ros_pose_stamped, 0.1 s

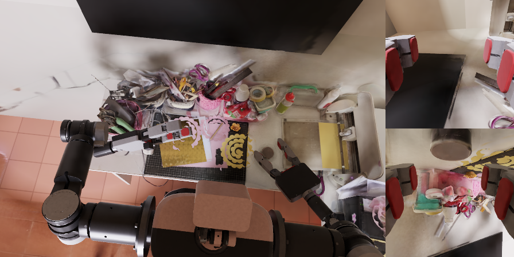R 386 -260 50, 76 48 -43, -54 84 -1, 106. L 347 111 316, 24 -91 32, 20 -28 -94, 106. Camera 6 58 1296, 33 2 -94, 11 -99 1
right_pose: {position: {x: 0.3858, y: -0.2604, z: 0.0503}, orientation: {x: -0.243, y: 0.810, z: 0.145, w: 0.513}}
right_gripper: {position: 0.1060}
left_pose: {position: {x: 0.3466, y: 0.1107, z: 0.3163}, orientation: {x: -0.041, y: 0.581, z: -0.798, w: 0.154}}
left_gripper: {position: 0.1060}

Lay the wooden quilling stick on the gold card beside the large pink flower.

right_pose: {position: {x: 0.3859, y: -0.2605, z: 0.0504}, orientation: {x: -0.243, y: 0.810, z: 0.145, w: 0.513}}
right_gripper: {position: 0.1056}
left_pose: {position: {x: 0.3475, y: 0.1021, z: 0.3140}, orientation: {x: -0.132, y: 0.569, z: -0.805, w: 0.105}}
